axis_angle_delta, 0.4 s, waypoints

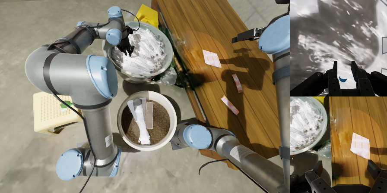R 378 -524 641, 51 -1 -86, 1 -100 1, 88. L 675 -27 273, -7 -15 -99, -45 -88 17, 30. Camera 71 1 972, 31 -13 -94, -18 -98 8

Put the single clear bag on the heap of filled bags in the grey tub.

left position: -7.3 -0.6 7.6; rotation: 0.70 0.11 0.71 2.0; gripper: 3.6
